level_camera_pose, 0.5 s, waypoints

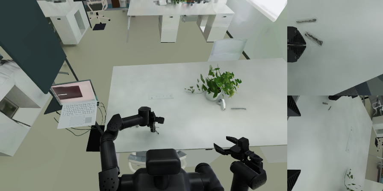R 501 962 385, -34 59 73, 91 0 42, 108. L 61 1185 568, 16 99 -5, -32 0 -95, 2. Camera 1234, -2 77 64, 100 3 0
R625741346466559573591500542108 L515796392516599495468500405002

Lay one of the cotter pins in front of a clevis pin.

L493796393499600500517501401000
